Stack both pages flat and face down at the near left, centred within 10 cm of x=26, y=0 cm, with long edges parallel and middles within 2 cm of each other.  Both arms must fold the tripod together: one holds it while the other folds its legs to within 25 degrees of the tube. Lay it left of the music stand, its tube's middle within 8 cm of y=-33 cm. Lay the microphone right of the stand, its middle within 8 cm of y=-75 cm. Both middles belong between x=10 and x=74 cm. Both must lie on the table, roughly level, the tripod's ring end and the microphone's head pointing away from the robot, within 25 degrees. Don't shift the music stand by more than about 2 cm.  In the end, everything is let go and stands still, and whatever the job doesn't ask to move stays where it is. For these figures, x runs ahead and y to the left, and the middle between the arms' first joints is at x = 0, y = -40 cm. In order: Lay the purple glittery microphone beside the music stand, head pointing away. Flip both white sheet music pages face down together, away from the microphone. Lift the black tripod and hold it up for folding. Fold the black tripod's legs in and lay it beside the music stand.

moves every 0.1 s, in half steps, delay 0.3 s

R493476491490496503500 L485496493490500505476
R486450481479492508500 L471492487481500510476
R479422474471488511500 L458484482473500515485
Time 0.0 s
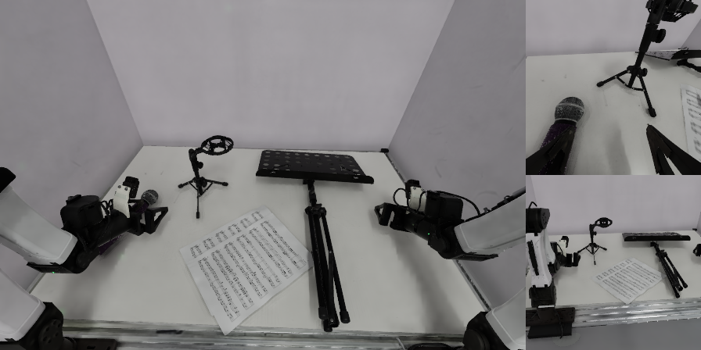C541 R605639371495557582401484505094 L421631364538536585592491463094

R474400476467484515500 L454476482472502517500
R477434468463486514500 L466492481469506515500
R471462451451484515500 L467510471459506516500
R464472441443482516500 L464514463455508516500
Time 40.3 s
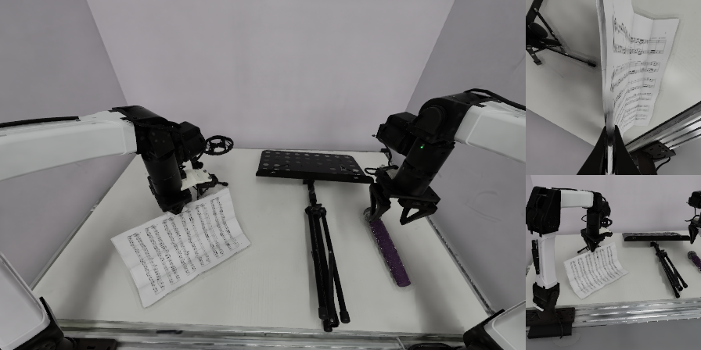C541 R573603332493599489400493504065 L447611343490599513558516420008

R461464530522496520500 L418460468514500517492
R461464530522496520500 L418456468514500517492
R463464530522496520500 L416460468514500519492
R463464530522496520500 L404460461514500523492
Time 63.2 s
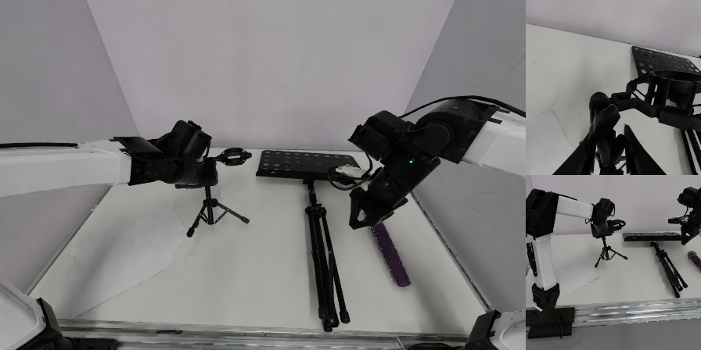C541 R549599324477597503422483440000 L467605368517572568598479498036

R426516481521448512500 L542486438454518466490
R421522478521448512500 L544496437453520469490
R417530478521448512500 L546502437453520469490
R420536480521452510500 L546506439453520470490
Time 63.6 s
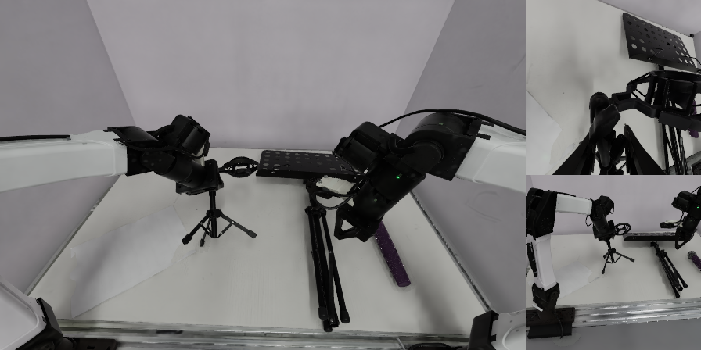C541 R540601319473596504441486421000 L472607359532582548594466495036

R424536487519458508500 L543504444457518472490
R433532493517466508500 L537496450463516475490
R450520503513476509500 L531484465474510480490
R458518504511482507500 L527480471478508482490
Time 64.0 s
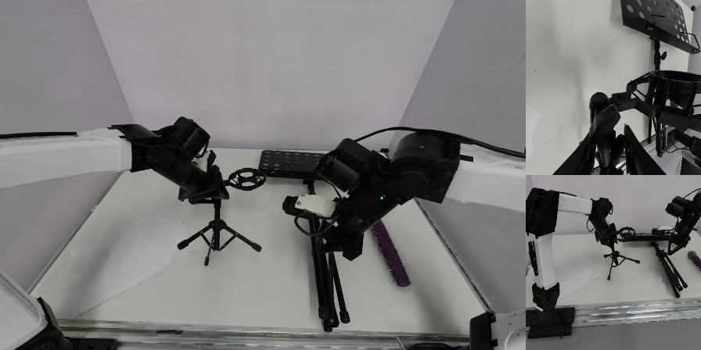C541 R530605313468595503464491407000 L477611351545586525589455496036

R464516504511484505500 L524478476482506484490
R464520500511484505500 L522480476482506484490
R468520497508484503500 L520482478483506486490
R472518501508488503500 L518484478483506488490
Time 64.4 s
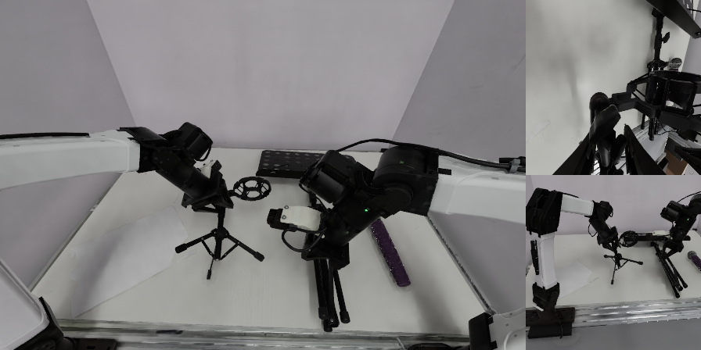C541 R524608311465593503477494403000 L480614347551585512586449497036

R472516503506488503500 L518484478483504488490
R472516503506490503500 L518482478483504488490
R472518501506490503500 L518478478485504487490
R478516502506492501500 L514478483487504489490
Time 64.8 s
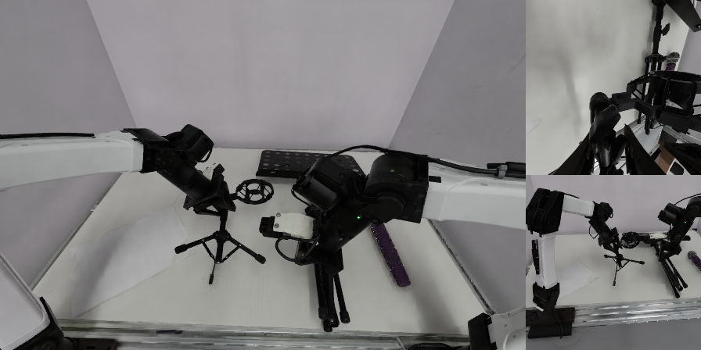C541 R521609309463593503484497401000 L481615345554584506584446498036

R482512504504494502500 L513476485489502491490
R487510507 L511476487491502493490
R489508509 L509474489493502493490
R489508509 L509474489493500493490
